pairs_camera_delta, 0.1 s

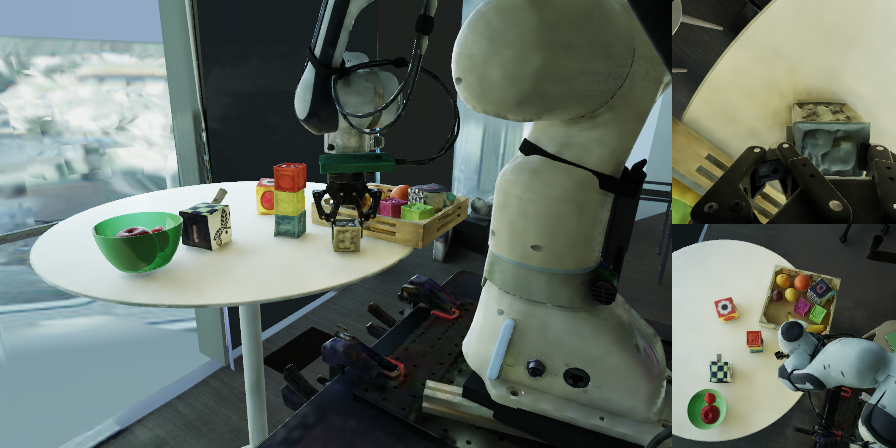R 21 20 875, 0 95 31, -100 3 -7, 49. Camera 325, 0 -95 -31

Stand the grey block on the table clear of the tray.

position x=-2 y=+2 z=+4 rotation rx=-0.1 ry=-0.1 rz=-0.1 grip=-40
